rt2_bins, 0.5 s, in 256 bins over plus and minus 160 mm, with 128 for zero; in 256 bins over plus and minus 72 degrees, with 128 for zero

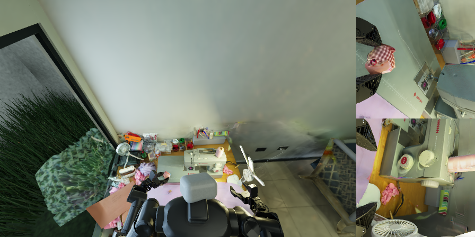R 269 -341 239, 78 21 -59, 27 -96 2, 92. L 354 211 125, 58 -59 -56, -68 -73 8, 48. Camera -86 61 1338, 68 4 -73, 4 -100 -2

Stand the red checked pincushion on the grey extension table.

0 128 128 128 128 128 128 0 185 81 121 136 133 125 178
